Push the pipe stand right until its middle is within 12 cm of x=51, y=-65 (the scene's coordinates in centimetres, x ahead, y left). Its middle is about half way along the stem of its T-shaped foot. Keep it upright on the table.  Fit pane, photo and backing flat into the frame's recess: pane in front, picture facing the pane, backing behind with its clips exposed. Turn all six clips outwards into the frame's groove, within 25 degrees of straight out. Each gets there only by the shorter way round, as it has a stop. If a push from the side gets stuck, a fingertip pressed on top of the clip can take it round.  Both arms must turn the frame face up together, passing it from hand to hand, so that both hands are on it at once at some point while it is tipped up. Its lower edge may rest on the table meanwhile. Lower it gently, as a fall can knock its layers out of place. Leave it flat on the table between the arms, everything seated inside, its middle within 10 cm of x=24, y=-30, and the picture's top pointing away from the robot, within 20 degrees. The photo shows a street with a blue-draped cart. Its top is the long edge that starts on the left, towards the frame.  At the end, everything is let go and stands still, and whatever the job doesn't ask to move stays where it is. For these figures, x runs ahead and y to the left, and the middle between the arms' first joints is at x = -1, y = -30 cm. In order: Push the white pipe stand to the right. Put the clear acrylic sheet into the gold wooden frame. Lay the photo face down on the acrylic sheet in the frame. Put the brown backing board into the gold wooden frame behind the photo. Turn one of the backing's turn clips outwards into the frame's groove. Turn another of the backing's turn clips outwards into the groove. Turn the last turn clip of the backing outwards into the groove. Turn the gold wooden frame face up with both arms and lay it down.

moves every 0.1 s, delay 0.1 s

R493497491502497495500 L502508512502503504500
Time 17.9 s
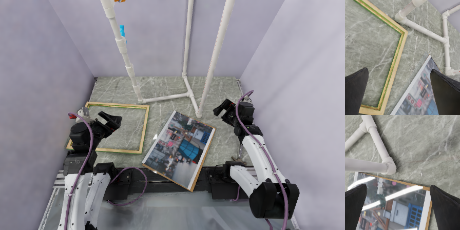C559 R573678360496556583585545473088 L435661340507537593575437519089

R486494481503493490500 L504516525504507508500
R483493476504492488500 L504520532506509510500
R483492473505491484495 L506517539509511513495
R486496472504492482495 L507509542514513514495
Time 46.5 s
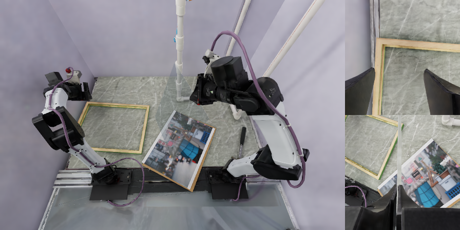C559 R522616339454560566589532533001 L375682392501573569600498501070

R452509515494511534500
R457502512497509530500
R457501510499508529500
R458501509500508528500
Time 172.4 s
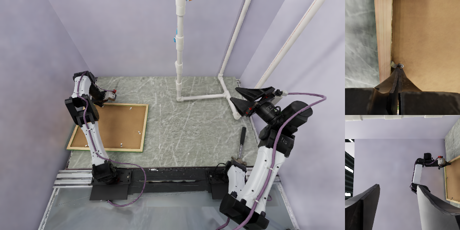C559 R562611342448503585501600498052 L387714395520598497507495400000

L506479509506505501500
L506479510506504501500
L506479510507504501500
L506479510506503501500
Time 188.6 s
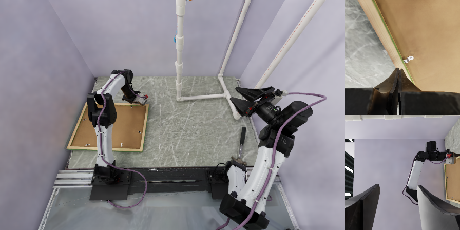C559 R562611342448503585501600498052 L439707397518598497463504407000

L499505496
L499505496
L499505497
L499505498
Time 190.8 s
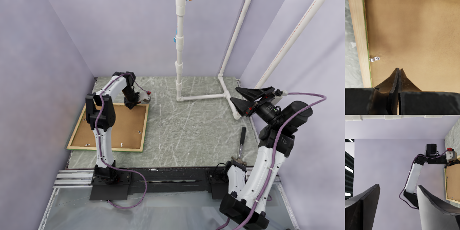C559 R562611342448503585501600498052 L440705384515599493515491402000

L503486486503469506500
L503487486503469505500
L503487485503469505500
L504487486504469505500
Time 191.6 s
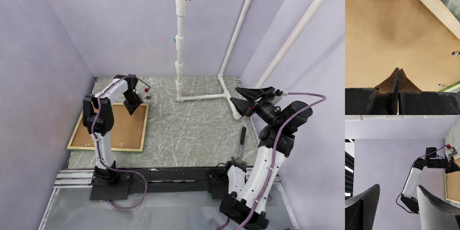C559 R562611342448503585501600498052 L443703372510599494565489425000

L505490488505469505500
L505490489506469505500
L506491491506469505500
L507493490506469505500
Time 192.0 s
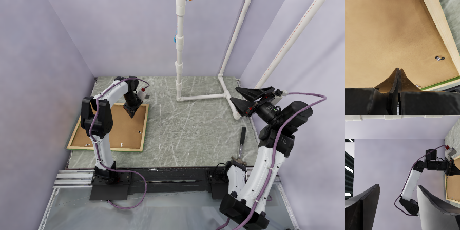C559 R562611342448503585501600498052 L445702367507600494584491446000

L507493490506469505500
L507493491507469505500
L506493492507469505500
L506494493507469505500
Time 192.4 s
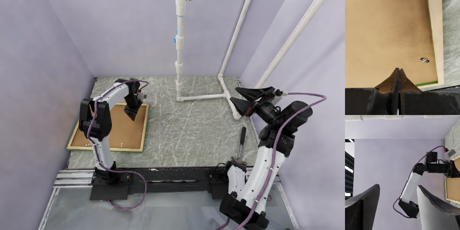C559 R562611342448503585501600498052 L448702362505600495596494471000

L506495494507469505500
L506496494508469505500
L506496494508469505500
L505496495509468505500
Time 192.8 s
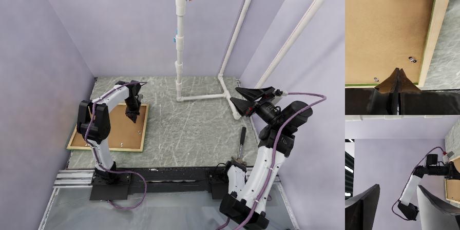C559 R562611342448503585501600498052 L451702358502600496600498499000

L505495497509468505500
L504497497509468504500
L504497498509469504500
L503498498509469504500
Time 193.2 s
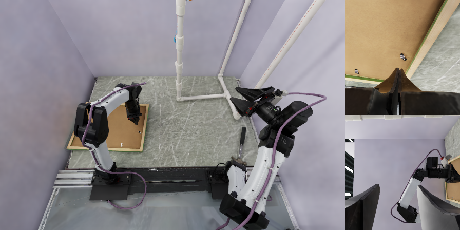C559 R562611342448503585501600498052 L453702355500600498596501527000

L503498499510469505500
L503499499510469505500
L502500499510469505500
L501500500510469504500
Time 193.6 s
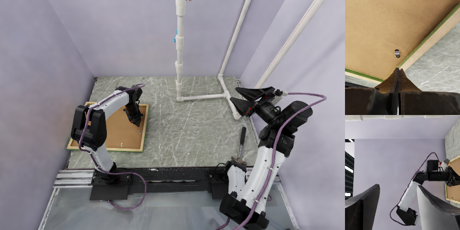C559 R562611342448503585501600498052 L455702352497600500585502552000

L500500501510468504500
L499500502510468504500
L499501503511469504500
L498502502511469505500
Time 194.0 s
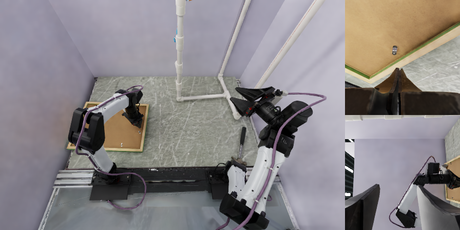C559 R562611342448503585501600498052 L457703351495600501568502574000

L497502502511469505500
L496503503511469505500
L495503503511469504500
L493505503510469505500
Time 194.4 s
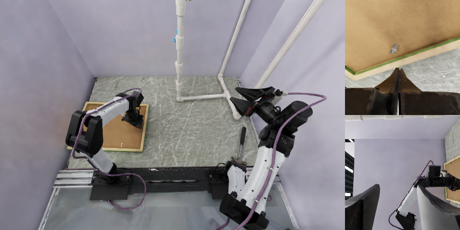C559 R562611342448503585501600498052 L458704350492600503545501589000

L493505503510470505500
L493503504509477505500
L493501505509485504500
L493498506508491504500
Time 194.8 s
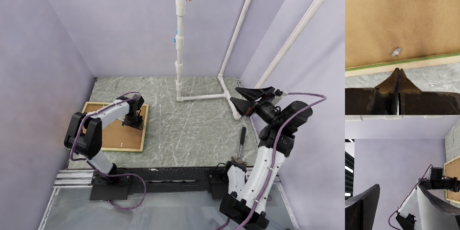C559 R562611342448503585501600498052 L457707349489599504521499598000

L493498506507495504500
L494498505507497504500
L494498505506499504500
L495498504505500503500
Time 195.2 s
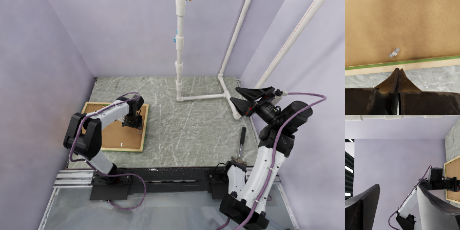C559 R562611342448503585501600498052 L457707350488599506516496599000

L496498503504500502500
L497500501
L498501500
L500501500
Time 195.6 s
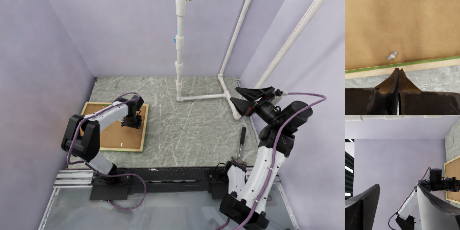C559 R562611342448503585501600498052 L456706350485598510516492598000

hold
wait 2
L500503498499497500500
L499506497499494501500
L499509496499491501500
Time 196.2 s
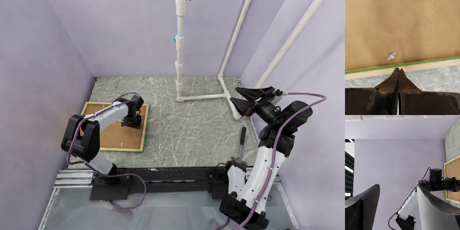C559 R562611342448503585501600498052 L456706351485598510515492599000

L498511495498489502500
L498511496499489502500
L498509498499491501500
L497508497498494501500
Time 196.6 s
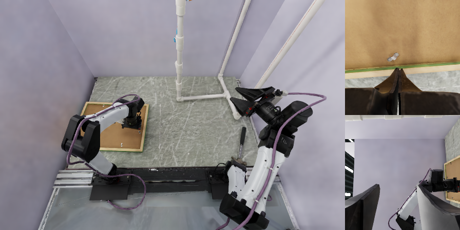C559 R562611342448503585501600498052 L455707350484598509506492599000

L498506498498497501500
L498505498
L498505498
L498506498
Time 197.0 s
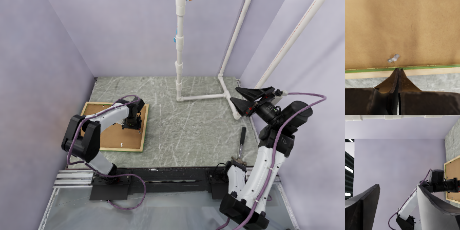C559 R562611342448503585501600498052 L455708350483598509504492600000

L498505498
L498504499
L499502499
hold
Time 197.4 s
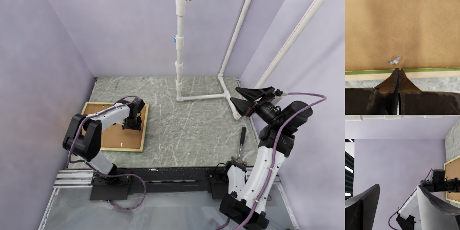C559 R562611342448503585501600498052 L455709349483598507503493600000

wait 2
L498509496496500502500
L496519492492500504500
L495522490491500504500
L496519491491500504500
L495516487493500503500
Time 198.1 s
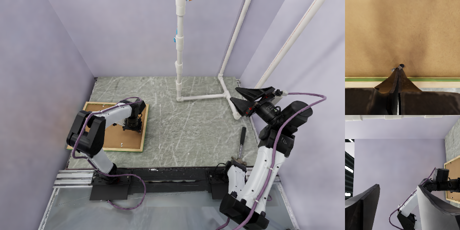C559 R562611342448503585501600498052 L454713348480598502503498600000

L493520482491500504500
L494520484491508503500
L496520485491516502500
L498520487491524501500
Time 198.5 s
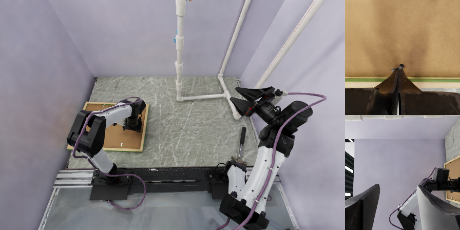C559 R562611342448503585501600498052 L454713348480598502505499600000

L500520488491529500500
L500520487490532500500
L500520487490533501500
L500520486489533501500
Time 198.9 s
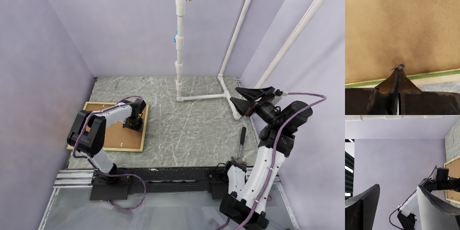C559 R562611342448503585501600498052 L455713349482598506527499596000

L500520486489534501500
L500520486489534501500
L500520485489534501500
L500520484489535501500
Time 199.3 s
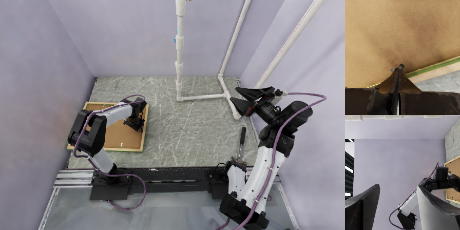C559 R562611342448503585501600498052 L456713349485598509553501585000

L500520484489535501500
L500520484489535501500
L500520483489535501500
L500520482489535501500
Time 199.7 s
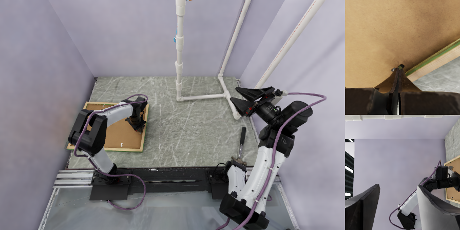C559 R562611342448503585501600498052 L457713349488599511575502566000

L500520482489535501500
L500519481489535500500
L500519480489535500500
L500519479488535500500
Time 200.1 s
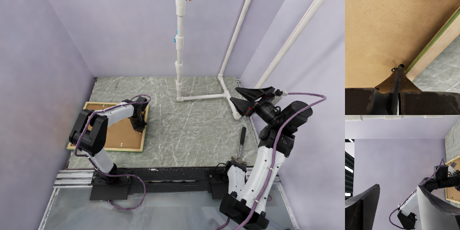C559 R562611342448503585501600498052 L458713349492599513591502542000

L499519479488535500500
L499519478488535500500
L499519477488535500500
L498519477488535500500
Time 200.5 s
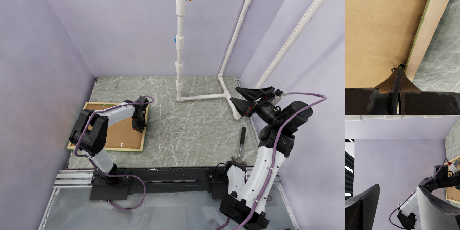C559 R562611342448503585501600498052 L459713348497599513598501518000

L497519477488535500500
L497518476488535500500
L496518477488535500500
L496518477489535500500
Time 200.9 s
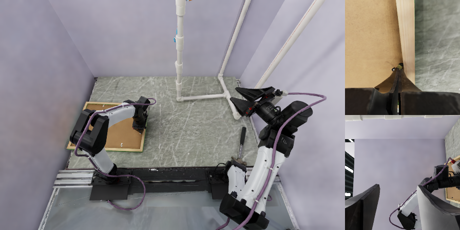C559 R562611342448503585501600498052 L459713347502599511599500486000

L496518477489535499500
L496518477489535499500
L495517476489536499500
L495517476490536499500
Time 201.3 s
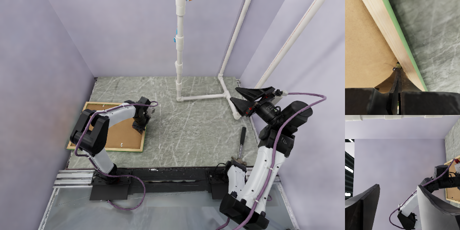C559 R562611342448503585501600498052 L459713346506599508591498459000

L495517476490536499500
L495517476490535499500
L497514479491535498500
L502505492497526497500
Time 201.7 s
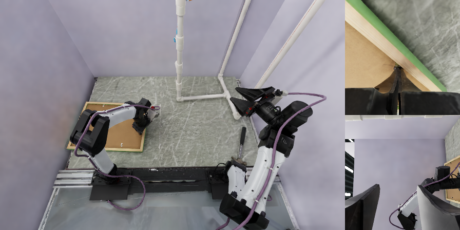C559 R562611342448503585501600498052 L458714345508600505575497434000

L508496504503518495500
L509486507507511493500
L510477509510507492500
L510478509509505492500
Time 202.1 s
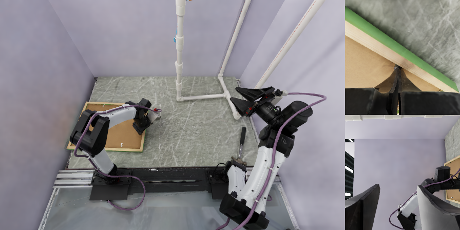C559 R562611342448503585501600498052 L458714345509600504564497424000

L511481509508504493500
L510488507505504494500
L509492506504504495500
L509492506504504495500
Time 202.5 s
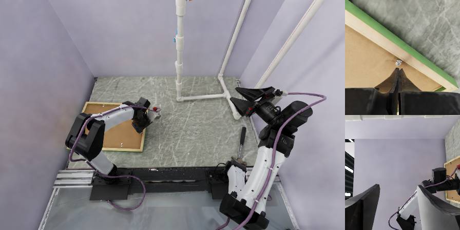C559 R562611342448503585501600498052 L458710345511599508563499423000

L509492506503503495500
L509492505503503495500
L508493504503502495500
L507494504502501496500
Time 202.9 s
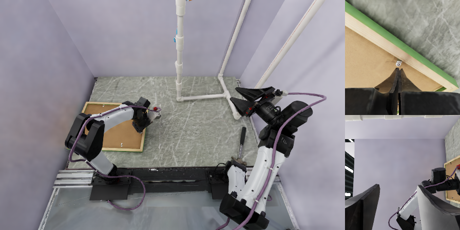C559 R562611342448503585501600498052 L459710346513599509562499421000

L505496503502501497500
L502499501
hold
hold
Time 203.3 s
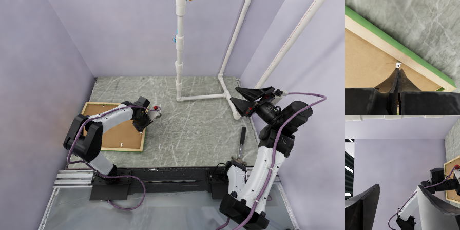C559 R562611342448503585501600498052 L461709347517598511561498421000

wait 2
L499501501499492501500
L499501502499484501500
L498502502499477501500
L497503504499472502500
L496503505500470502500
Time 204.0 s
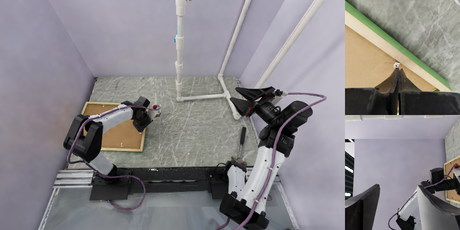C559 R562611342448503585501600498052 L461709347516598511569497427000

L495504505499469503500
L495504506499468503500
L494505506499468503500
L494505507499468503500
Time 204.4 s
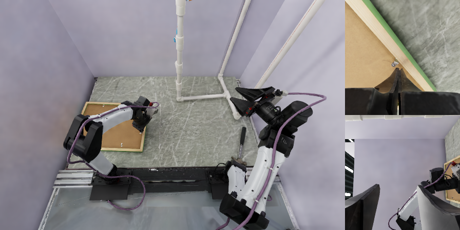C559 R562611342448503585501600498052 L461709347513598514584497446000

L494506507499468503500
L494507507499467504500
L493507507499467504500
L492514505496474505500
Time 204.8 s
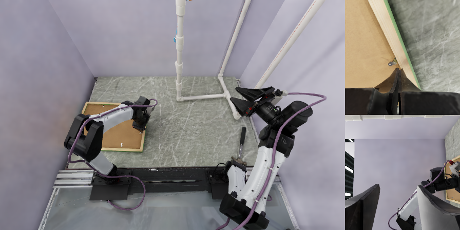C559 R562611342448503585501600498052 L462709347509598516595497470000

L490520501494482507500
L489523499493489507500
L488522498493492507500
L486522493493494507500
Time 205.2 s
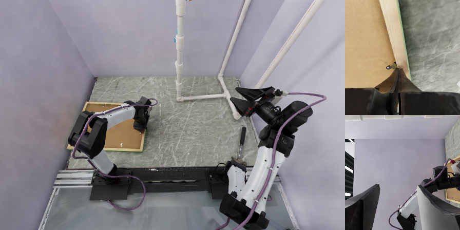C559 R562611342448503585501600498052 L462712347505599513599498483000

L483527487491494508500
L485526484490502507500
L486526482489510506500
L487525479488517505500
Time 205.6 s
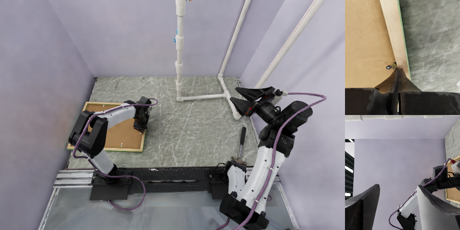C559 R562611342448503585501600498052 L462712347504599513598498483000

L487525476487523504500
L486525476487526504500
L485525476487527505500
L484525475488528505500
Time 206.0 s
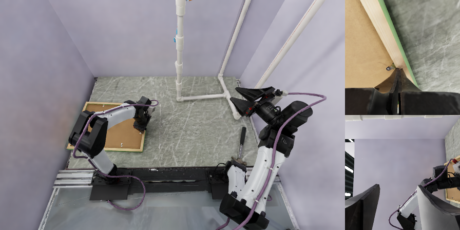C559 R562611342448503585501600498052 L462712346509599511593496464000

L483524475488528506500
L487515488494521505500
L491506501501513504500
L493497503504507503500
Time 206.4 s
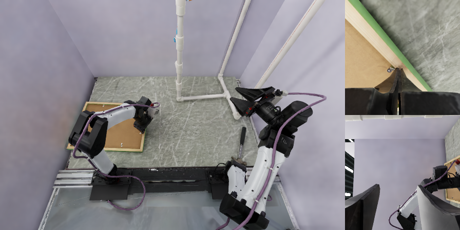C559 R562611342448503585501600498052 L463712346513599508584494446000

L494487506507503501500
L494488505507501501500
L495491503505500501500
L493499500502500503500
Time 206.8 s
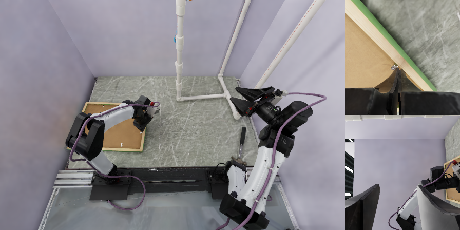C559 R562611342448503585501600498052 L463708348515598514580496440000

L492506498499499504500
L492507497499499504500
L493507497499499504500
L493507497499499503500
